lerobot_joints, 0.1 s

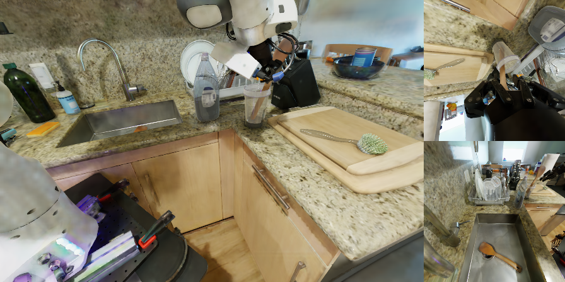R joints -24 1 3 -130 62 158 -56, 605 -210 375, 66 10 -74, 21 93 31, 49. Camera 53 -431 516, 65 53 -55, 59 -80 -7
{"j1.pos": -24.0, "j2.pos": 1.0, "j3.pos": 3.3, "j4.pos": -129.8, "j5.pos": 61.9, "j6.pos": 157.7, "j7.pos": -55.6, "grip.pos": 55}

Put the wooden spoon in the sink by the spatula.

{"j1.pos": -24.1, "j2.pos": 1.4, "j3.pos": 3.2, "j4.pos": -129.3, "j5.pos": 61.9, "j6.pos": 157.6, "j7.pos": -55.7, "grip.pos": 54}
